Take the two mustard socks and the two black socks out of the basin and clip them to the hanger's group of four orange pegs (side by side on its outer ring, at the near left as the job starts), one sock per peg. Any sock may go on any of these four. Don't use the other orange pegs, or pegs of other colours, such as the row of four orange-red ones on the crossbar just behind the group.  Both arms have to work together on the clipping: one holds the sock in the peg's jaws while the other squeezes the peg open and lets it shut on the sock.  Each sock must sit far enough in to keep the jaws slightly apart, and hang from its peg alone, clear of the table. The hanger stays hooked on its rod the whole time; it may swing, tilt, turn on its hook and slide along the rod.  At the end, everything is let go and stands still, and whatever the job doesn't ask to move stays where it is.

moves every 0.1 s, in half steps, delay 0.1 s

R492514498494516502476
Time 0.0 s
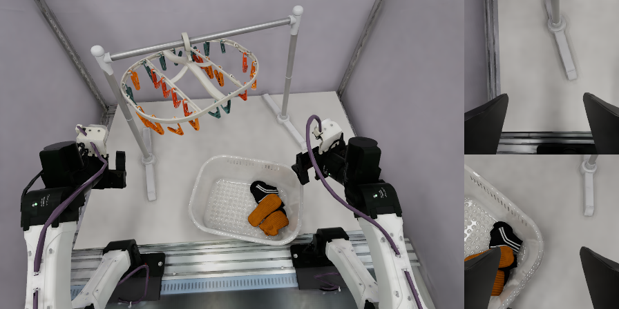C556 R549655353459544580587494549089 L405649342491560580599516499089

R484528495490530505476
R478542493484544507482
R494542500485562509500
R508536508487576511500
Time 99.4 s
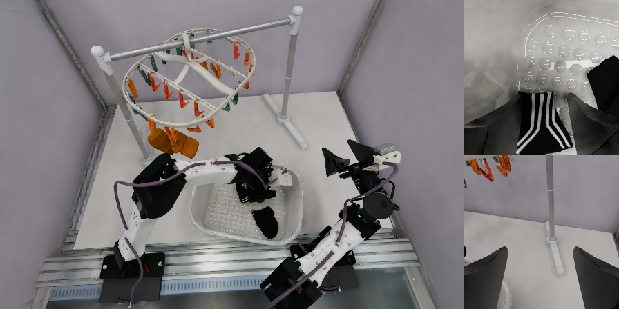C556 R569641355468475591594500534073 L522715353554584503500504400051

L490510501
L494506502
L494506502
L494506502
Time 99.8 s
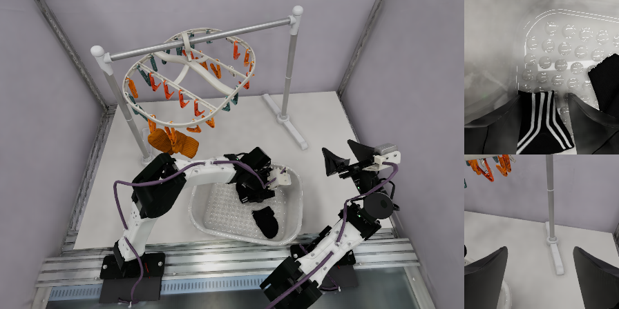C556 R569641355468475591594500534073 L521716354555583502500503400051

L494506502
L494506500502498504495
L494508500502498504495
L494508502502498504460
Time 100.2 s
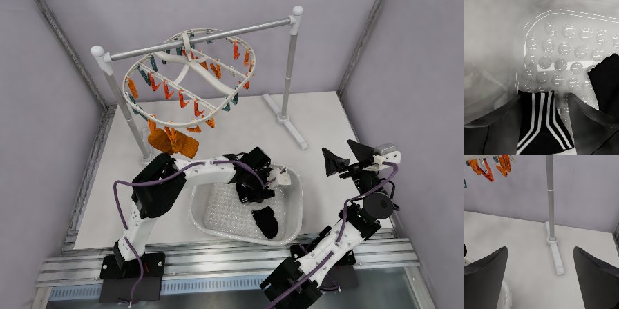C556 R569641355468475591594500534073 L521716353555583502500502400049

L494508504504498504460
L494506504504498504462
L492506504504498504463
L492506504504498506463
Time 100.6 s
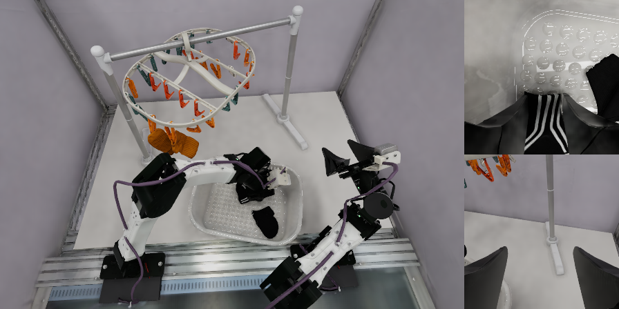C556 R569641355468475591594500534073 L521716353556583501499502400037

L492506504504498506463
L492506506504498504490
L492506504504498504490
L492506504504498506490
L492506504504498506490
L492506504504498506490
L492506504504498506490
L492504506504498506490
L492500506504498506490
L488476497506496502490
L482450491508494498490
L475424485508490494490
L473398480508490492490
L481372487513486481490
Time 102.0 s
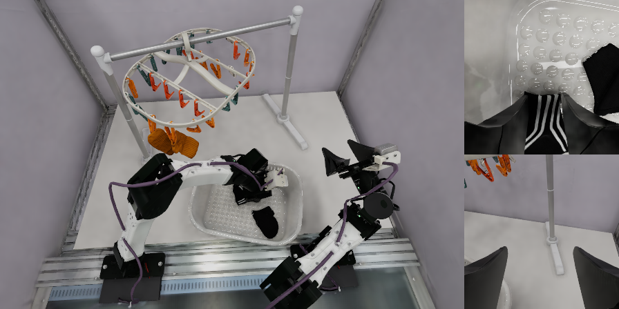C556 R569641355468475591594500534073 L518714352555584503500503400037

L482360491516484473490
L484384491511484477490
R474498501500500500468 L486388497514482473490
R446498501500500500468 L488390503516480467490
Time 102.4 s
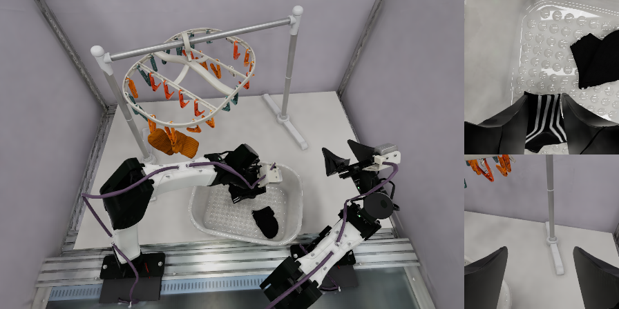C556 R569641355468475592594501533069 L514700350561578510505508400037

R430496500502500498476 L480396503516478467490
R428490500 L479378509516476463490
R451496509498514498500 L483364517520476459490
R461506514494520500500 L483370519518476459490
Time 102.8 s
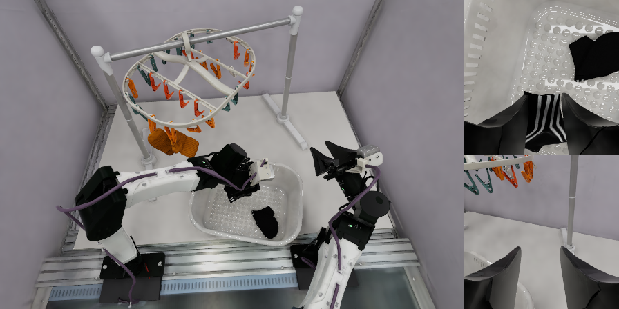C556 R552640354459473587590502543041 L509687349570569519514513402037

R465500510498524496500 L477374515518476459490
R471486508504530492500 L475374515518474459490
R482472507510532493500 L475378515516474461490
R477462513512532495500 L471374514518474457490
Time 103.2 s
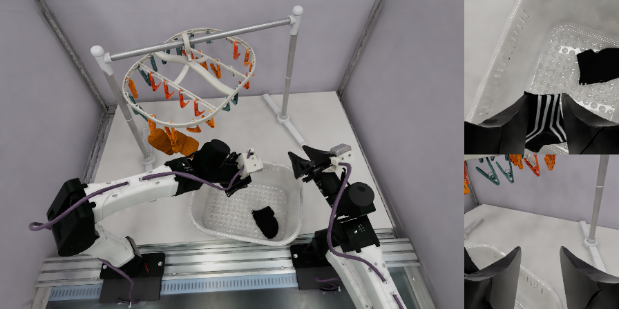C556 R540645354454478586588503547041 L505676349576558529524517404037

R473456518514532499500 L467374514519474453490
R477448517518528505500 L469394510516476459490
R467444514520522509500 L467400510516476457490
R461440512521518515500 L465404510519474455490
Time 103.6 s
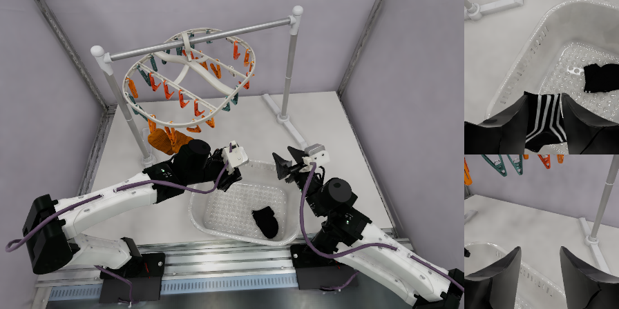C556 R530647356459483590591496541041 L499664350581543540535520408037

R459444508519512517500 L467420508516476459490
R444450505519504515500 L461424508518476457490
R441446509519504517500 L459426508521474453490
R448442505519502519500 L461436508518476457490
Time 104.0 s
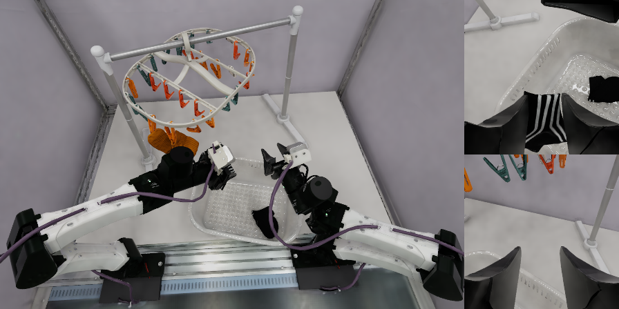C556 R522647359465482592594494534041 L494659349582529549545520413037

R434440504517498519500 L458438506519476453490
R430424504519496523500 L455432507521474449490
R438410502520496529500 L460440506519478453490
R430410504520494529500 L454438505521476451490
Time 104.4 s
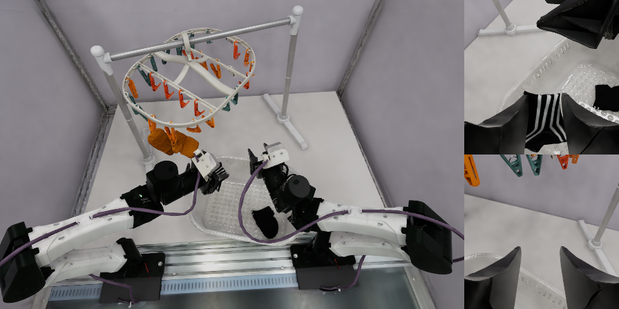C556 R511650362466483593594490532041 L487660348580515558555519419037

R426418506518494527500 L452432505523476447490
R432422504519494525500 L454438503521478451490
R426428504517492521500 L452436503521476449490
R430430502517492521500 L454430503521476449490
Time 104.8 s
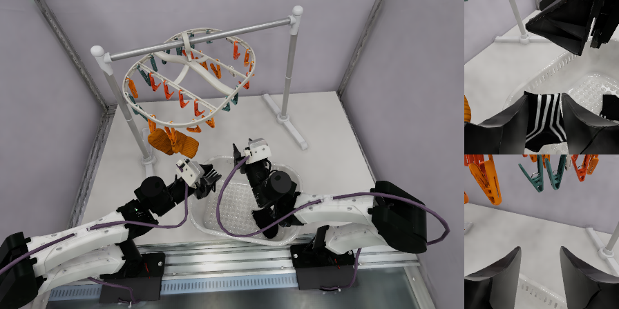C556 R501648365467480592594492532041 L481660348576499565564516425037

R430428502517492521500 L452436501521478451490
R446434497515492519500 L464438500516484459490
R454438495513492519500 L468436498514486461490
R460438494513492519500 L472438496514490463490
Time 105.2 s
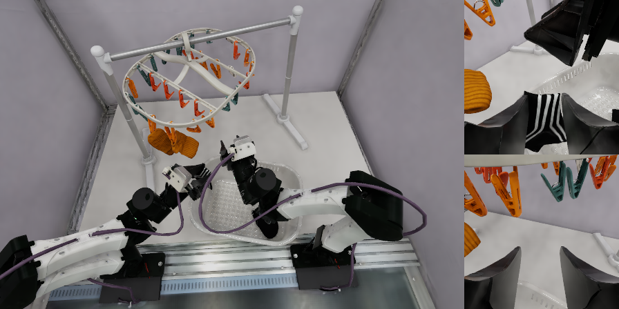C556 R492647367468478592595492532041 L475658348569485571572513432037

R456438495513492517500 L472448494512490467490
R456444493513490515500 L474454495510490469490
R462446492511490513500 L480454493510492471490
R465444490511490515500 L480456495510494473490
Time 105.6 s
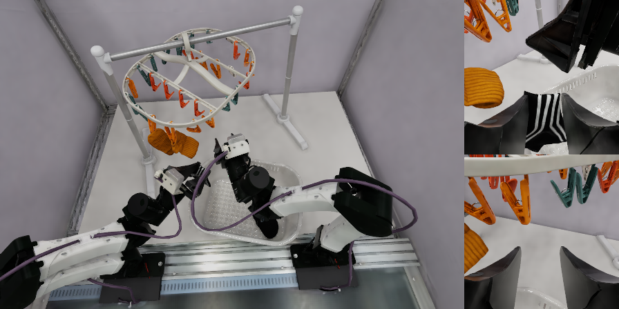C556 R488646368468477592595494531041 L472656348564477574577509436037

R465444490511490515500 L482460493507494474490
R465448490511490515500 L486464493507496476490
R465450490511490513500 L486468493505496478490
R473450488511490513500 L490470493503498480490
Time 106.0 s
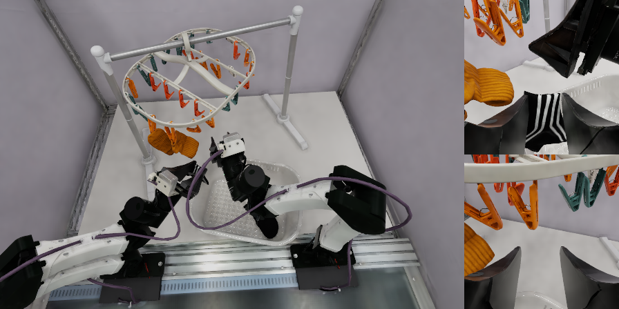C556 R485646369468476592595494531041 L469655348559471575579507440037

R477446487511490513500 L494472494503500482490
R483446485511492513500 L498472494503500484490
R483446485511492515500 L498474494503500486490
R483448485511492515500 L500476494501500486490
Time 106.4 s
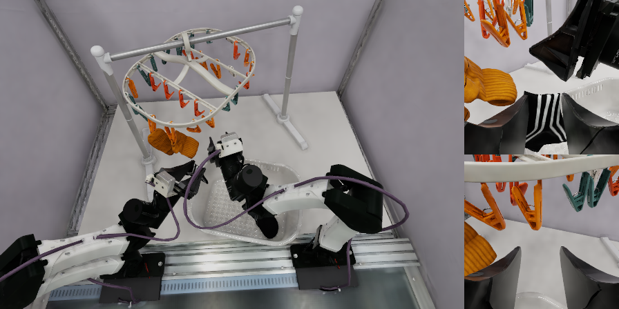C556 R484646369468476592595494531041 L469654348558468575580506441037

R483448485511490515500 L500476494501502488490
R485454487511492511500 L500478494501502488490
R488468491508492506500 L498482498500500492490
R492482494506494502500 L498484498500500494490
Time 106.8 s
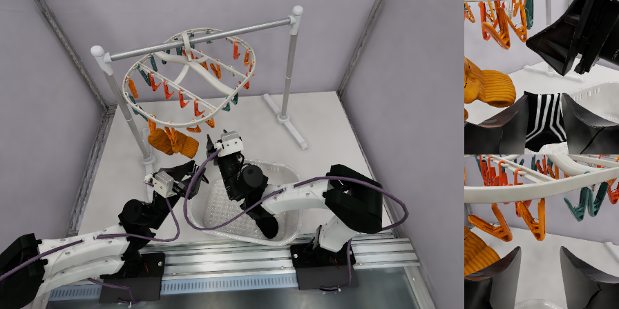C556 R483640368468471590594498533041 L469653348557466575580503441037

R494492496 L500488498
R498498498 L502490500
L504496502
L504496502
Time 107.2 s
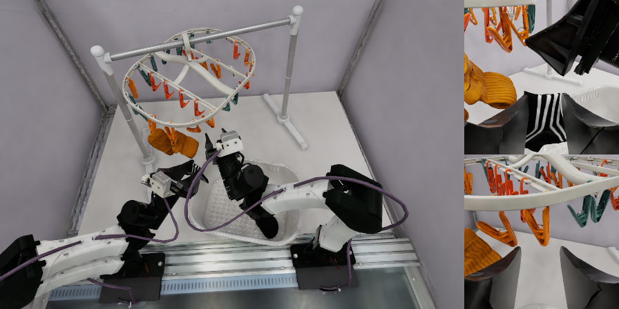C556 R482639367466470589594498535041 L468652347556465575580501441037

L504496502
L504496502
hold
L502504502
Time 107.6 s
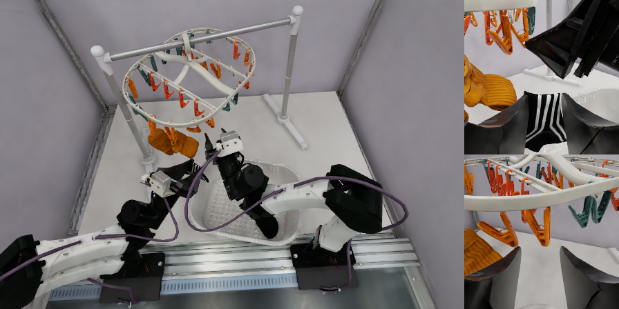C556 R482639367466469589594498535041 L468651348556464575580501441036

L502506500
L500504500
hold
hold
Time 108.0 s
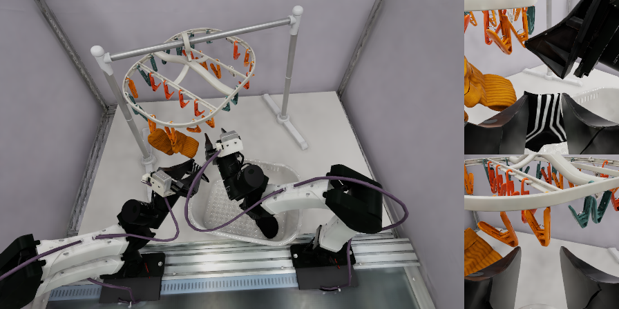C556 R482639367466469589594498535041 L469651348556465575580501441036

hold
hold
hold
hold
hold
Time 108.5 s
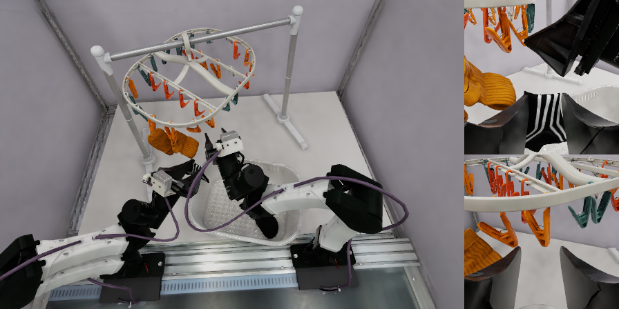C556 R482639367466469589594498535041 L469651348556466575580501441036

hold
R500504500
R500504500
R496502504
R492500506
R488498507
R485496509
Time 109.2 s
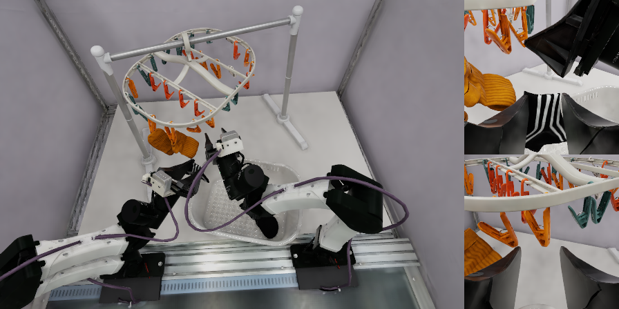C556 R482639367466470589594498535041 L469651348556465575580501440036

R481488523
R476484535
R476488531
R478496535
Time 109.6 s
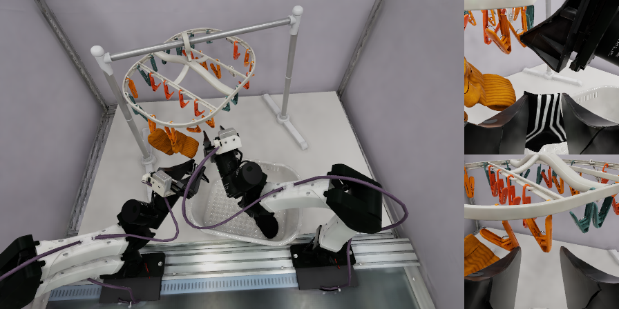C556 R480637369466469589594498535041 L469651348556465575580501440036

R478500533
R476496535
R478496529
R479496525
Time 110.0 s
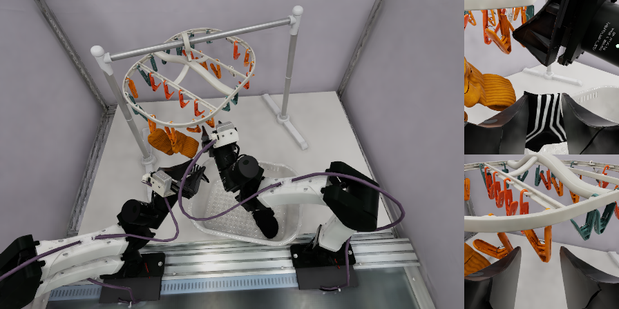C556 R479636372467470589594497534041 L469651348556465575580501440036

R479496523
R478494527
R480496527
R483498525
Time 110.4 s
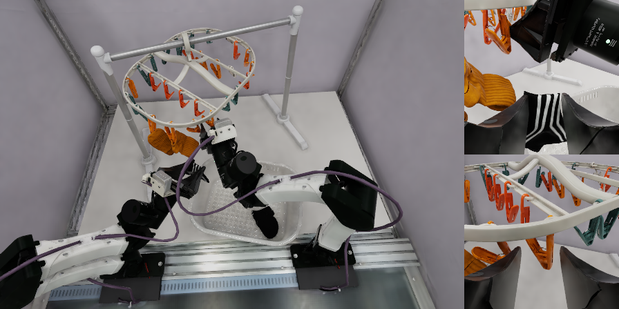C556 R478635374466470589594497534041 L469651348556465575580501440036

R483500523
R485498519
R485498515
R487498513
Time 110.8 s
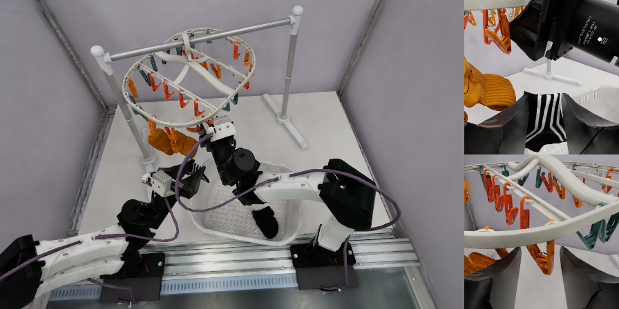C556 R477635376466470589594497535041 L469651348556465575580501440036

R487498513
R487498513
R489500511
R494502506
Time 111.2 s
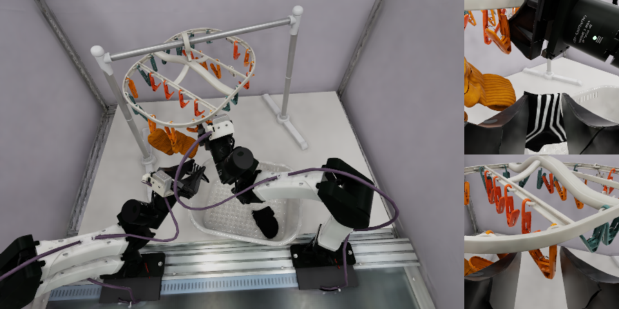C556 R476635377466470589594497535041 L469651348556465575580501440036

hold
hold
hold
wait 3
R502498500500500500488
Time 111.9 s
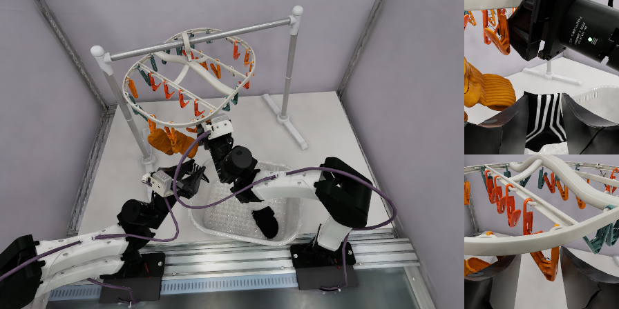C556 R476635377465470589593497535041 L469651348556465575580501440036

R504498500500500500488
R504498500500500500485
R504500502500500500491
R504500500500500500492
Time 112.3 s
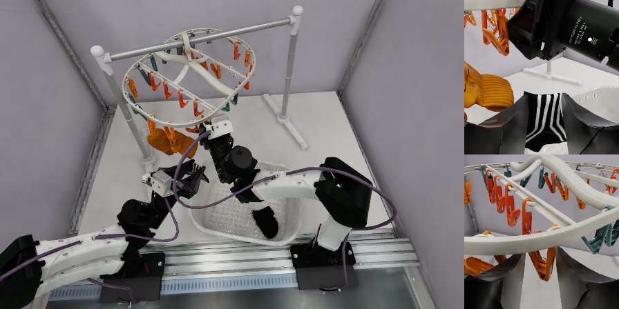C556 R476635377465470589593497536029 L469651348556465575580501440036

R506498500
R502498498500486500500
R500498496500472500500
R500498492500460500507
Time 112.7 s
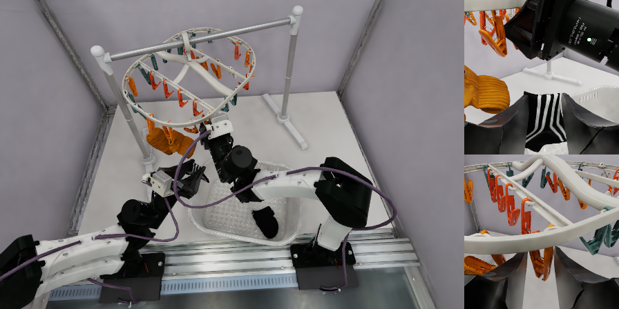C556 R475636378463470588593497538026 L469651348556465575580501440036

R503498486500452502500
R499498480500448502500
R491502475500444502500
R488508473498442500500
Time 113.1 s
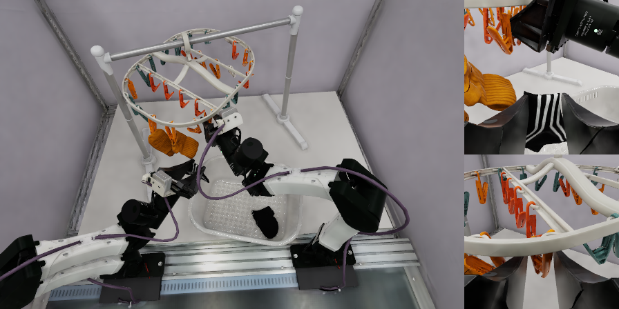C556 R476634379448470580584498554026 L469651348556465575580501440036

R488512469498442498500
R490512467498442498500
R492510465498442500500
R492508463498442500500
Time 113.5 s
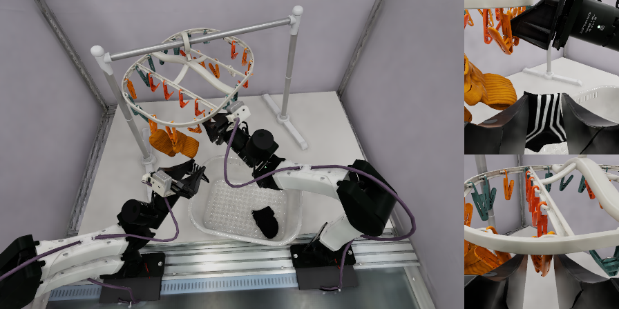C556 R475634378430470564568499573025 L469651348556465575580501440036

R494508464498442500500
R496508464498442500500
R494506464500442500500
R490504461500442502500
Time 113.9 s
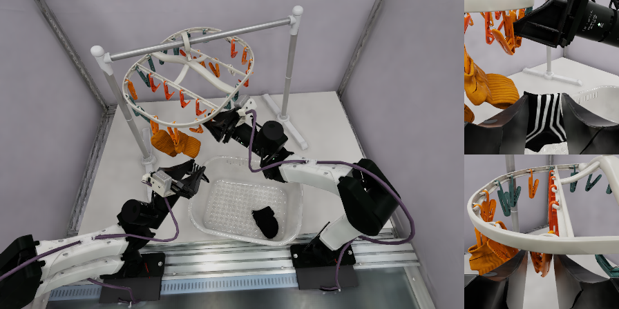C556 R476635377416471546548500588025 L469651348556465575580501440036

R486504463500440502500
R488502465500454502523
R492498467502470502523
R494494472502484502517
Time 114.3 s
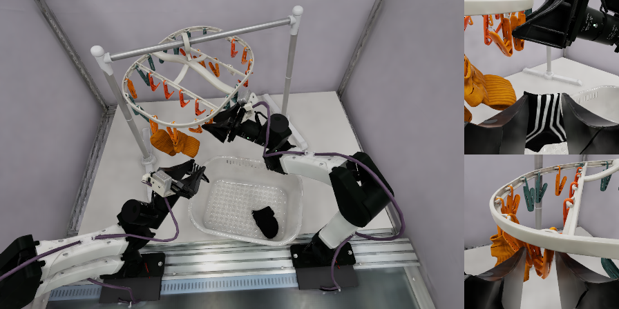C556 R475637375408472526526502597038 L469651348556465575580501440036

R497486482506492504500
R500486492504512502500
R500486496504528502500
R504486500502542500500
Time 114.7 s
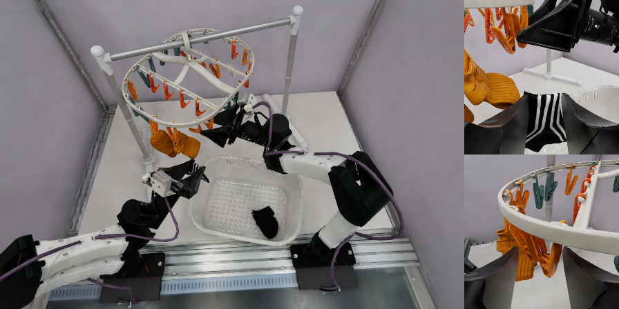C556 R474636373407472523523502597047 L469651348556465575580501440036

R506490500500552498500
R512506509496558494500
R515520519495562490500
R517528525493564488500
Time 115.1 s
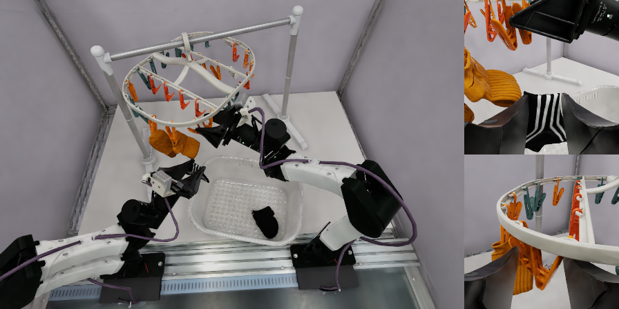C556 R473631370412469536538501593047 L469651348556465575580501440036

R521532525491566487500
R523530523493566488500
R527526522493566488500
R529520520497552490500
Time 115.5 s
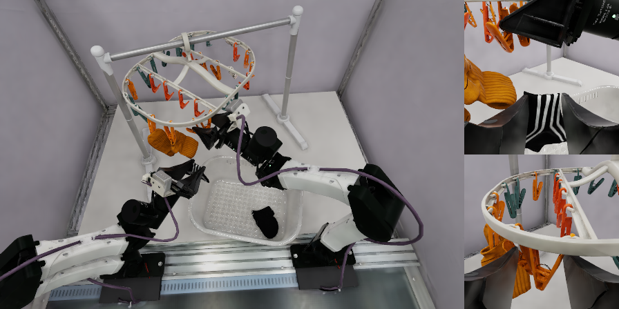C556 R472633371422473557559501581047 L469651348556465575580501440036

R529514520498538492500
R527508518500526494500
R522506509500516496500
R516506505500512496500
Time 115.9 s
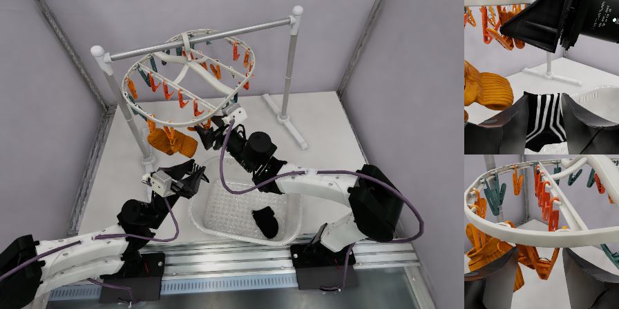C556 R474634373431476569570501571047 L469651348556465575580501440036

R512506501500508496500
R510504499500506496500
R506504496
R504502494
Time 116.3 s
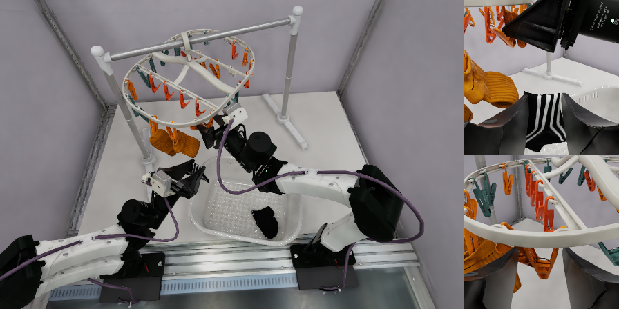C556 R475634375434477572574500568047 L469651348556465575580501440036

R500504494
R498510496
R496510498
R498508498
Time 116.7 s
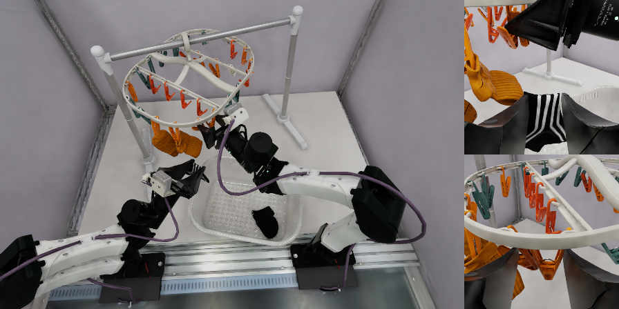C556 R476634374434477572574499567047 L469651348556465575580501440036

R498504500
hold
hold
hold
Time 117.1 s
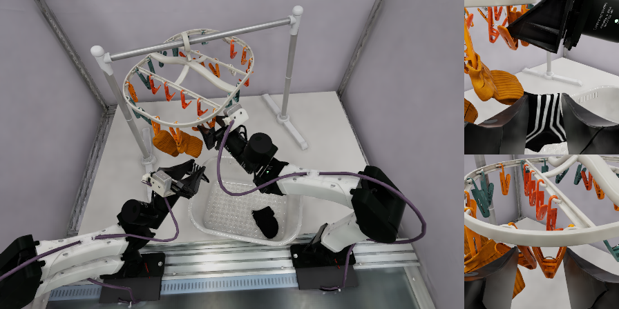C556 R476635374434477572574499567047 L469651348556465575580501440036

R506498506500508500490
R513494513500514500490
R515494513500514500481
R513494511500512500488
R511492511500508500476
